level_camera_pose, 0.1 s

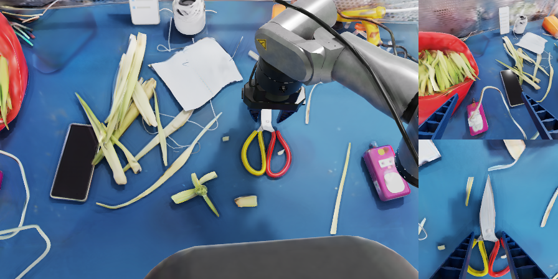R 128 751 326, -1 100 -8, 100 1 -5, 43. L -423 534 169, 26 60 76, 95 -3 -30, 101. Camera 779, 0 94 35, 100 0 0
R532688331499600492600501495043 L394634292526560576595497470101

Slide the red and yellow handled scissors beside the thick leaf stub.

R532690331499600492600500495044
